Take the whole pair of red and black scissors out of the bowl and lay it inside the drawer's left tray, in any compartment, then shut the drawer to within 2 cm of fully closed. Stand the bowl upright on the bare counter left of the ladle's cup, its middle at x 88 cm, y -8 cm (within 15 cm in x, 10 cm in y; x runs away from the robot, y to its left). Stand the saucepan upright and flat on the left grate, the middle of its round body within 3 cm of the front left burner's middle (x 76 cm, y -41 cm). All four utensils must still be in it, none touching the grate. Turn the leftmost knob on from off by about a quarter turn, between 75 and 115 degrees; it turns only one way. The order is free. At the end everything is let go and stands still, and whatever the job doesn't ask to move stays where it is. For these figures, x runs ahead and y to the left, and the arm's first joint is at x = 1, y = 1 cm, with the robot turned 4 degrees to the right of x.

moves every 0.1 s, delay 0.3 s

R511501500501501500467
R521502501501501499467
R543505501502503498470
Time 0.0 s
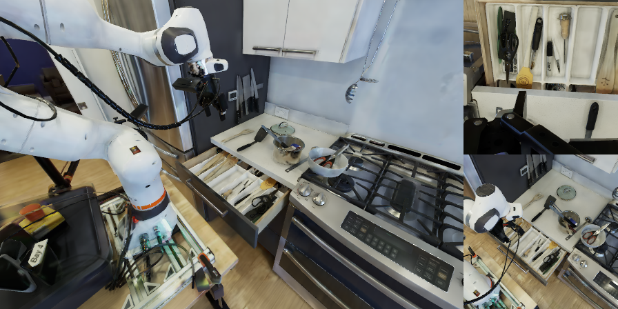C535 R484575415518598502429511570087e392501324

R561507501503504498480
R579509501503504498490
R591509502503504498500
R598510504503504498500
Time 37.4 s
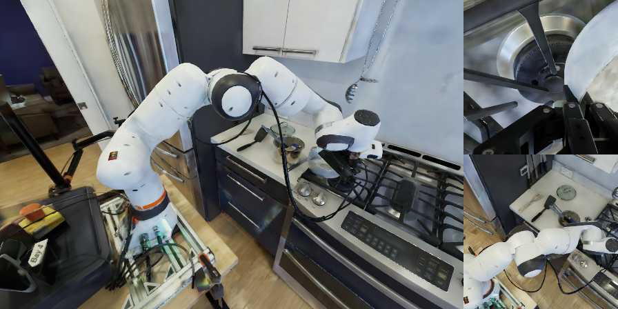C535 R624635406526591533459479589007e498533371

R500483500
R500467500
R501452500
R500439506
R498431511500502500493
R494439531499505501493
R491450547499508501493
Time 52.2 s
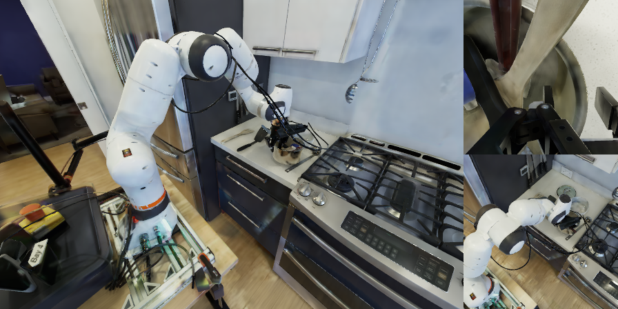C535 R559639456505600508407508464044e476513387

R500499502
hold
hold
hold
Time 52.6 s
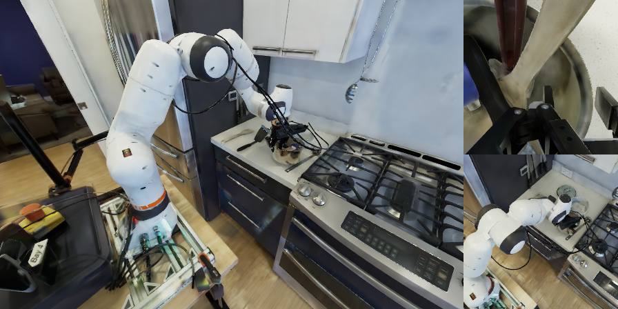C535 R559639457506599508406508466044e477514388

R500500498
R500500497
R500500498
R500500498
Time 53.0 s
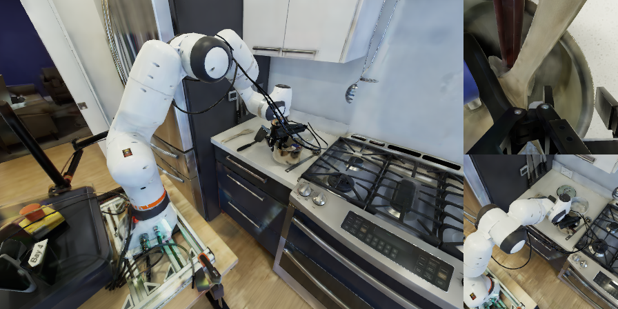C535 R559639458506600508406508467044e477514388

hold
hold
R500499500501500500460
R500499500501500500460
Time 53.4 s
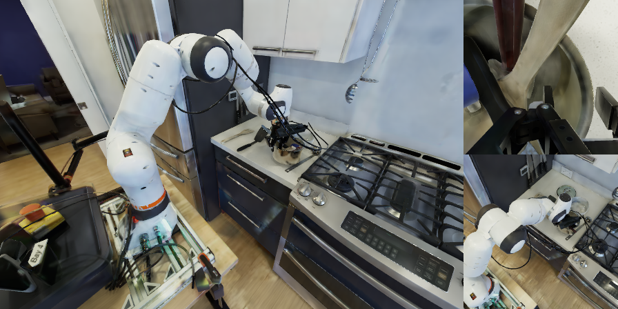C535 R559639457506600507406508467044e477514388

R500499500501500500460
R500499500501500500469
R500499500501500500479
R500499500501500500489
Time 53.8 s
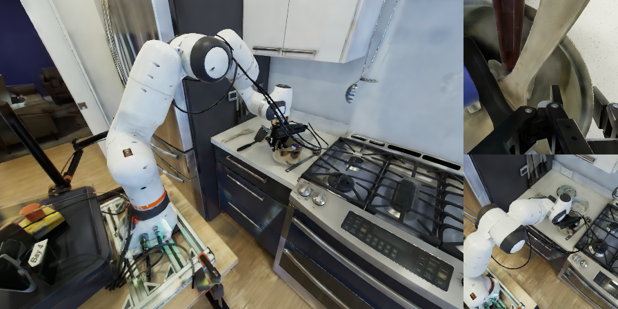C535 R559639457506600507406508467021e477514388

R500499500501500500495
R500499500501500500495
R500491500501500500495
R500482500
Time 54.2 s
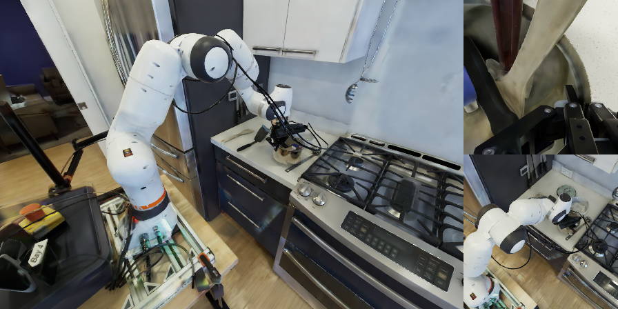C535 R559640457505600507406507467005e477514388

R500468500
R500453500
R504438498
R508426497
R519430486
R529438476
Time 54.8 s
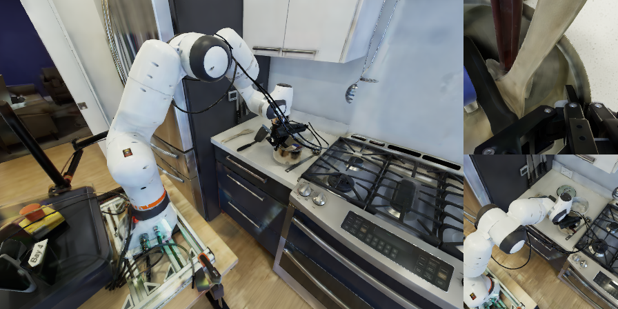C535 R559637456504600506406506467005e476513388

R540455465502498499495
R547470459
R552479457502498499495
R554484459502498499495
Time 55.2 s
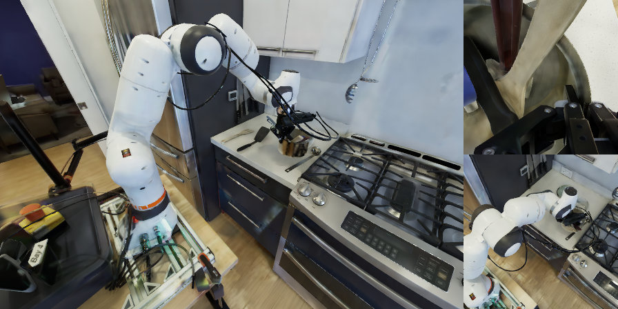C535 R566622450505600506405507468005e474509383

R556485462503498499495
R558486465503498499495
R559485466503498499495
R560485466503498499495
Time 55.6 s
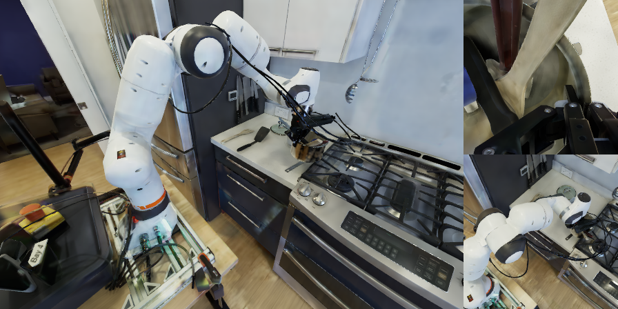C535 R578620435505600505405506468005e478510379

R561484466503498499495
R562484466503498499495
R560486468503498498495
R558489471503497498495
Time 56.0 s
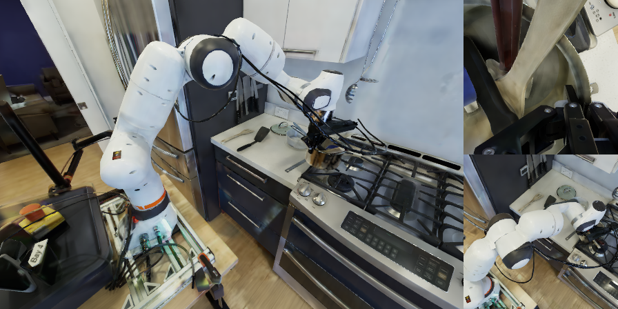C535 R595620419504600505405506469005e486517375

R547498482503497498495
R536506491503497498495
R525510502503498498495
R517512508503498498495
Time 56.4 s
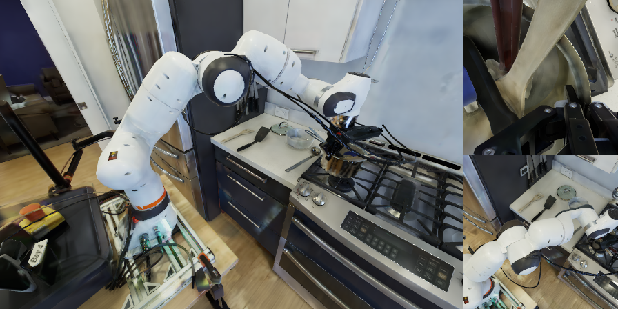C535 R607620408504600505405506469005e493524372

R513507510503498498495
R513502510503498497495
R513500510503498496495
R512503510503498497495
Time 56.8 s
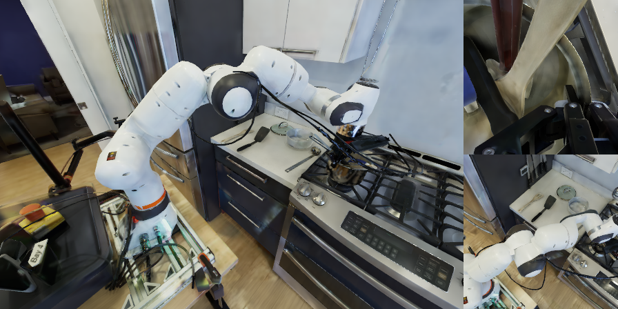C535 R612627405503600505405504468005e497532371

R511503510503498497495
R511503510503498497495
R511503510503498497495
R511503510503498497495
R511503510503498497495
R510502509503498497495
R508501508502498498495
R504500506
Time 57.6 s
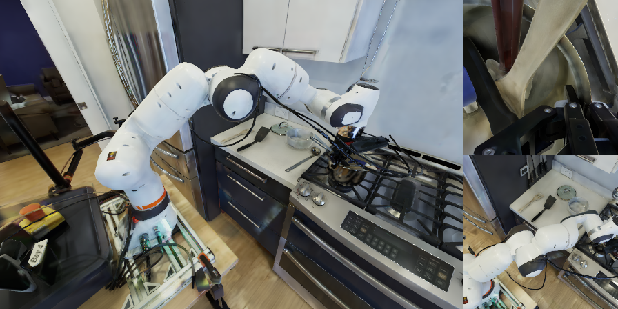C535 R613628405504600505405506468005e498533371

R502500504
R501500502
hold
hold
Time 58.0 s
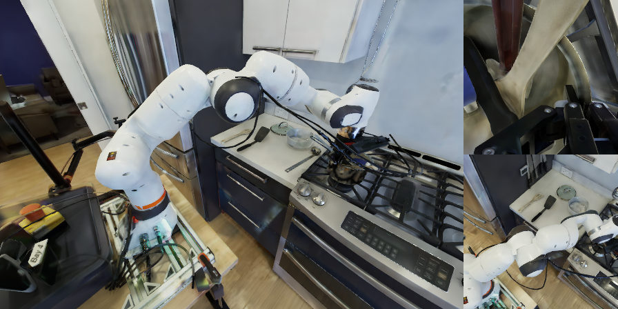C535 R615628407506600507406508466005e499534372

hold
hold
R500499500500500500534
R499498499500500500534
R499498499500500500532
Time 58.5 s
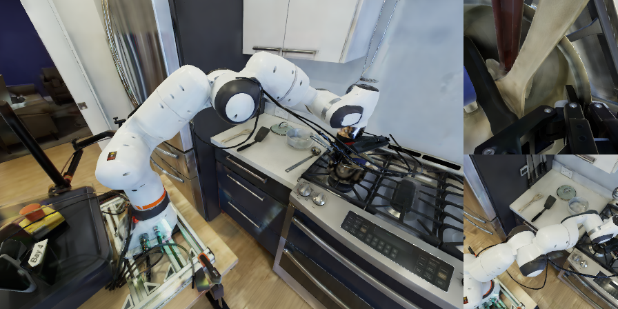C535 R615628408506600507406508466005e499535372

R497500497500501501522
R495492496499501501513
R494484495
R492467493
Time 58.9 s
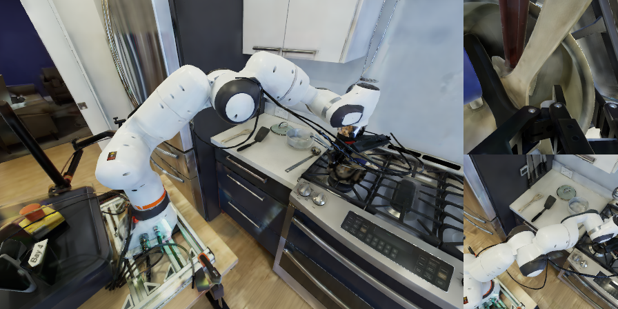C535 R616627408507599508406509466031e499535372

R489453491
R473450485501509504500
R460453480504518505500
R444469473507529506500
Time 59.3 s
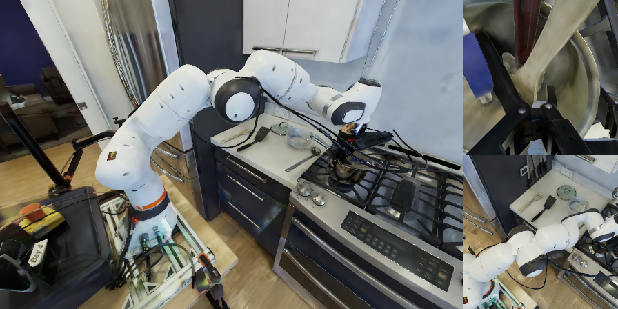C535 R618623409509599509406512467039e498533371

R432485468508535506500
R424496466509539506500
R419502466509541505500
R417510466509542505500
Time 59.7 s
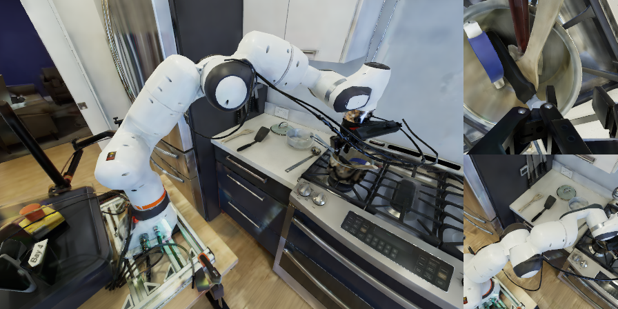C535 R615610407510598515402513482039e493524369

R416515466509542505500
R418528465509541505500
R422539465510541505500
R429544466509538504500
